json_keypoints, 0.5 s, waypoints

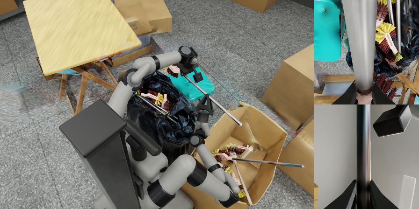R 463 27 796, 71 42 56, -66 13 74, 14. L 494 223 790, -1 28 -96, -99 15 6, 12. Camera -227 -322 1695, 42 43 -80, 72 -69 0
{"right": {"points": [377.4, -23.9, 728.8, 473.7, 25.0, 783.8, 451.5, 29.3, 808.6]}, "left": {"points": [495.2, 189.8, 905.6, 477.9, 225.5, 791.2, 509.7, 220.6, 789.4]}}

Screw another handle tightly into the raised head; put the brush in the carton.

{"right": {"points": [361.2, -15.1, 754.7, 467.4, 30.8, 788.2, 458.9, 32.7, 806.3]}, "left": {"points": [477.3, 190.8, 906.7, 484.5, 222.5, 790.8, 504.2, 219.4, 792.8]}}
